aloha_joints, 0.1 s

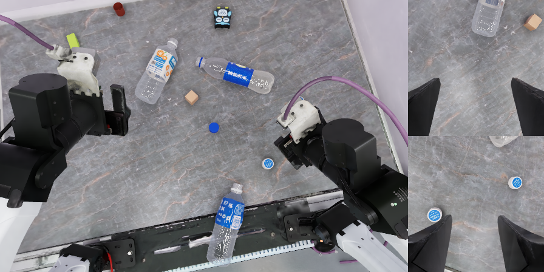R joints 23 50 45 -41 2 -17, 232 -224 161, 67 23 -71, 54 -81 24, 56. L joints -20 78 73 -41 -2 -4, 337 182 214, 66 -22 -72, -28 -96 3, 85. Camera 145 -5 753, 19 -2 -98, -14 -99 0
[-0.349, 1.354, 1.269, -0.708, -0.029, -0.061, 1.00, 0.395, 0.866, 0.790, -0.719, 0.037, -0.300, 0.66]

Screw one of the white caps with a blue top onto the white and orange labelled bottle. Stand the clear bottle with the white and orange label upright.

[-0.377, 1.791, 1.687, -0.917, 0.008, 0.051, 1.00, 0.523, 1.118, 0.897, -0.934, -0.001, -0.525, 0.66]
